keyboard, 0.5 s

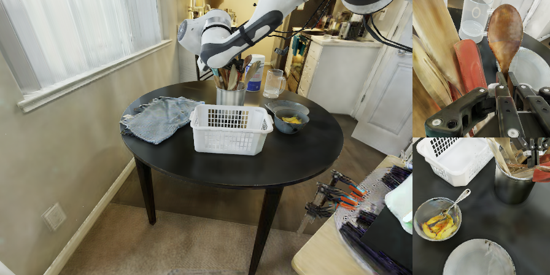R 162 234 921, 71 49 51, 67 -23 -71, 8. Camera 449, 1 55 84, 100 -2 0

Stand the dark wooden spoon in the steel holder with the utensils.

> a3 f7 s2 x8
